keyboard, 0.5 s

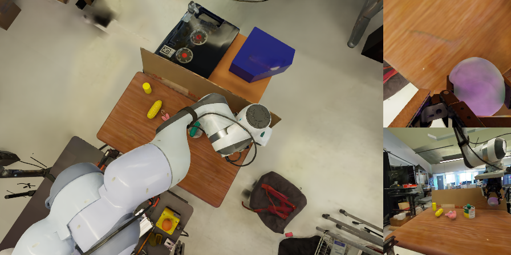R 186 980 145, 0 100 1, -30 -1 95, 54. Camera 1056, 1 98 17, 100 -1 0

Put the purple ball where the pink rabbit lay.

> x41
